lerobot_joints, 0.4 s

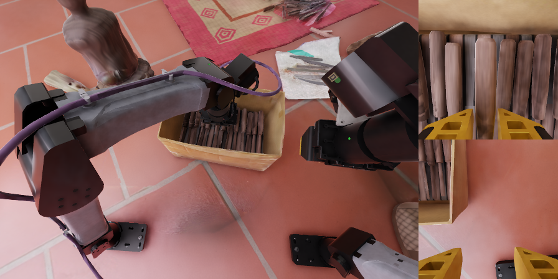R joints 36 72 81 -88 12 41, 194 -199 241, 29 -4 -96, -11 -99 1, 38. L joints -45 118 98 -55 -13 -37, 348 6 101, 34 -2 -94, -11 -99 -2, 16. Camera 57 1 559, 42 6 -90, 6 -100 -4
{"right_j1.pos": 36.0, "right_j2.pos": 71.6, "right_j3.pos": 81.2, "right_j4.pos": -87.6, "right_j5.pos": 11.7, "right_j6.pos": 40.9, "right_grip.pos": 41, "left_j1.pos": -45.1, "left_j2.pos": 117.8, "left_j3.pos": 97.8, "left_j4.pos": -55.0, "left_j5.pos": -13.0, "left_j6.pos": -36.9, "left_grip.pos": 18}

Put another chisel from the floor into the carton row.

{"right_j1.pos": 36.0, "right_j2.pos": 71.6, "right_j3.pos": 81.2, "right_j4.pos": -87.6, "right_j5.pos": 11.7, "right_j6.pos": 40.9, "right_grip.pos": 42, "left_j1.pos": -45.2, "left_j2.pos": 118.4, "left_j3.pos": 94.7, "left_j4.pos": -51.1, "left_j5.pos": -12.9, "left_j6.pos": -37.0, "left_grip.pos": 0}
